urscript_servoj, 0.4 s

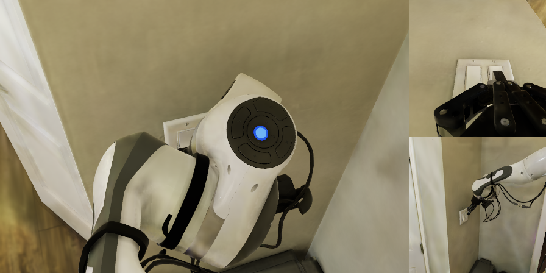R joints 13 -9 -8 -126 19 144 -37, 606 88 370, 43 26 -86, -51 86 0, 0. Camera 158 -9 1099, 55 11 -83, 22 -98 1
servoj([0.2307, -0.1487, -0.1393, -2.2047, 0.3299, 2.5092, -0.6501])
rq_move(255)

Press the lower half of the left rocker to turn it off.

servoj([0.2527, -0.0511, -0.1168, -2.2171, 0.3582, 2.6283, -0.6309])
rq_move(254)
